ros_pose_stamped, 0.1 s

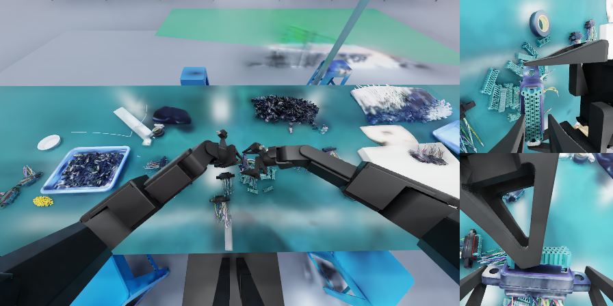R 460 -37 133, 11 85 -51, 99 -13 0, 93. L 456 -14 157, 16 -71 -69, -11 -70 70, 22. Base. Camera 219 25 628, 50 0 -87, 0 -100 0
right_pose: {position: {x: 0.4597, y: -0.0373, z: 0.1326}, orientation: {x: -0.652, y: -0.573, z: -0.373, w: 0.327}}
right_gripper: {position: 0.0932}
left_pose: {position: {x: 0.4558, y: -0.0141, z: 0.1567}, orientation: {x: 0.918, y: -0.018, z: 0.094, w: 0.384}}
left_gripper: {position: 0.0219}
base: {forward: 0.0000, left: 0.0000, turn_left: 0.000}

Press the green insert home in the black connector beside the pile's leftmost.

right_pose: {position: {x: 0.4598, y: -0.0385, z: 0.1342}, orientation: {x: -0.649, y: -0.574, z: -0.376, w: 0.329}}
right_gripper: {position: 0.0518}
left_pose: {position: {x: 0.4610, y: -0.0082, z: 0.1637}, orientation: {x: 0.919, y: -0.015, z: 0.091, w: 0.382}}
left_gripper: {position: 0.0240}
